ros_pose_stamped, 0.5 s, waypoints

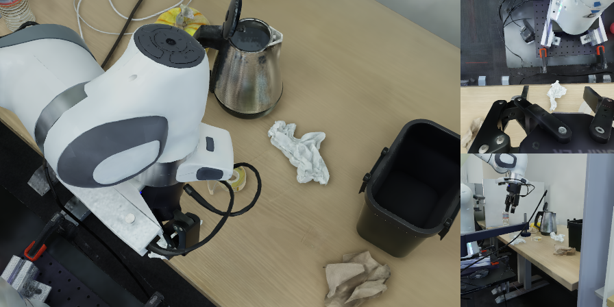R 221 -128 208, -26 1 -96, 7 100 0, 87. Camera 67 -395 965, 38 30 -88, 62 -78 0
pose: {position: {x: 0.2212, y: -0.1275, z: 0.2079}, orientation: {x: -0.034, y: -0.990, z: -0.003, w: 0.133}}
gripper: {position: 0.0874}

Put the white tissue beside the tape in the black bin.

pose: {position: {x: 0.2476, y: -0.1082, z: 0.1470}, orientation: {x: -0.328, y: -0.944, z: 0.000, w: 0.047}}
gripper: {position: 0.0791}
